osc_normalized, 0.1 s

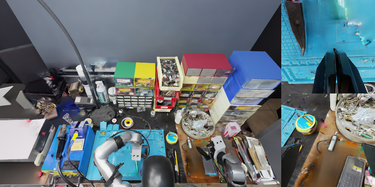R 228 -273 163, 73 34 -58, 38 -92 -7, 82. L 255 86 50, 11 -1 -99, 7 100 0, 1. Camera -74 66 935, 65 0 -76, 1 -100 0

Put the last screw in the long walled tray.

[0.000, 0.000, 0.000, 0.000, 0.000, 0.000, -1.00, 0.114, -0.089, -0.008, -0.025, -0.034, 0.133, 1.00]
